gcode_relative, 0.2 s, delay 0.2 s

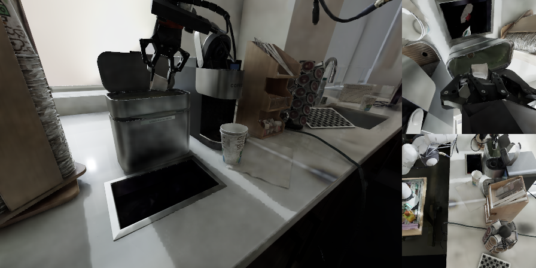R 764 289 261, 20 14 -97, 22 96 19, 45. Camera 277 484 320, 73 -54 -42, -57 -82 5

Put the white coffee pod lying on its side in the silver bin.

G91 G1 X4.5 Y3.2 Z-33.4 A-0.1 B0.5 C-0.1 S4.8
